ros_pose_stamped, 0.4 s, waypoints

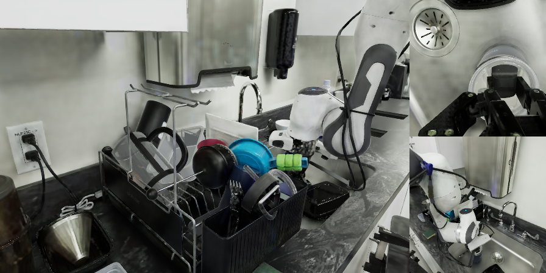R 467 -208 125, 13 -10 -99, -83 53 -16, 30. Camera 244 572 594, 54 -77 -34, -82 -58 0
pose: {position: {x: 0.4669, y: -0.2082, z: 0.1252}, orientation: {x: -0.479, y: 0.874, z: -0.074, w: 0.032}}
gripper: {position: 0.0302}

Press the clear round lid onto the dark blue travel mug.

pose: {position: {x: 0.4663, y: -0.2088, z: 0.1124}, orientation: {x: -0.479, y: 0.877, z: -0.030, w: -0.012}}
gripper: {position: 0.0200}
